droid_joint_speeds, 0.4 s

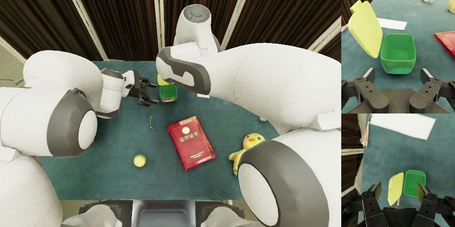R joints 1 16 16 -116 -4 143 52, 613 -62 190, 18 9 -98, -96 -21 -19, 62. L joints -11 33 5 -118 -85 126 99, 569 48 43, 13 -80 -59, -99 -16 1, 82. Camera 139 -31 851, 38 0 -93, 2 -100 0

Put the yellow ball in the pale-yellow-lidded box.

[-0.35, -0.61, 0.06, -0.66, 0.66, -0.26, -0.96, 0.41, -0.43, -0.78, 0.07, -0.85, 0.51, 0.84, -0.96, 0.10]
